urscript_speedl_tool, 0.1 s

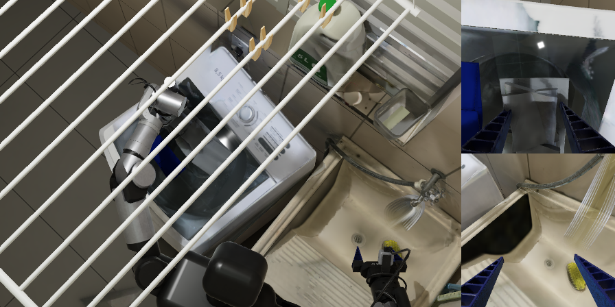R 469 1895 156, -2 60 80, 100 3 0, 103. L -197 1952 634, 0 98 18, 71 -12 69, 67. Camera 2201, 0 97 24, 100 0 0

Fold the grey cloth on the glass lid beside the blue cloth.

speedl(in_tool([0.000, 0.000, 0.000, 0.00, 0.00, 0.00]), a=5) # right
rq_move(0) # right
speedl(in_tool([0.001, 0.003, 0.002, 0.00, 0.00, 0.00]), a=5) # left
rq_move(191) # left
